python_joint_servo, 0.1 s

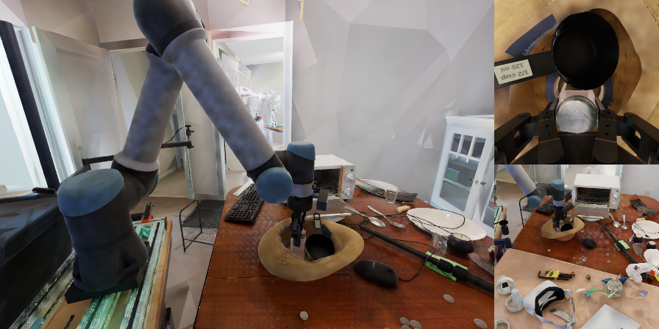R joints -194 -62 122 -149 -90 26, 512 12 87, 0 0 -100, -64 -77 0, 40. Camera 230 -480 492, 23 93 -27, 97 -26 -5
arm.servo_j([-3.382, -1.088, 2.130, -2.606, -1.570, 0.454])
arm.gripper.move(0.040)

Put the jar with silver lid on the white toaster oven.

arm.servo_j([-3.382, -1.143, 2.125, -2.550, -1.570, 0.455])
arm.gripper.move(0.000)
